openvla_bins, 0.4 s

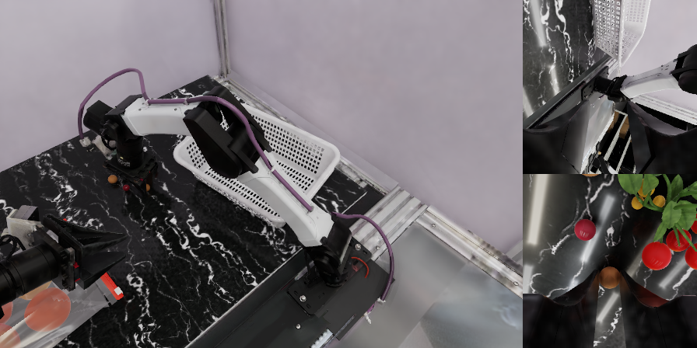R -302 30 861, -28 52 81, 40 -70 59, 20. L -247 121 564, 53 -29 80, 24 -85 -47, 40. Camera 698, 0 -64 -77

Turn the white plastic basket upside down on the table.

128 128 128 127 128 128 97 128 128 128 128 128 128 117
